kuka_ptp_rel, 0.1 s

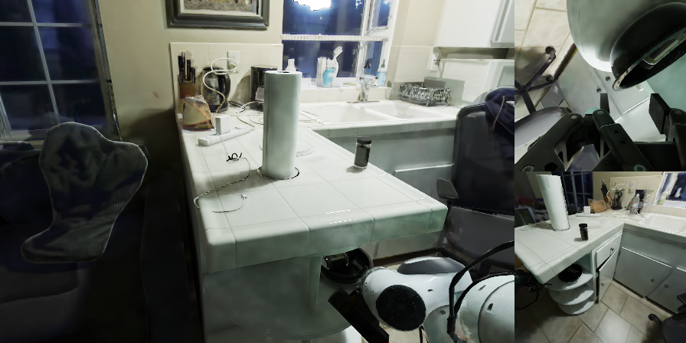R joints -100 -78 130 -144 7 180 146, 457 -107 100, 33 -78 -53, 86 2 50, 44. Camera 307 582 660, 57 -73 -38, -79 -62 1

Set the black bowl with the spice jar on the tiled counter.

PTP_REL {A1 -0.95, A2 -0.56, A3 0.06, A4 0.30, A5 -0.09, A6 0.81, A7 -0.15}
GRIP(43.8)
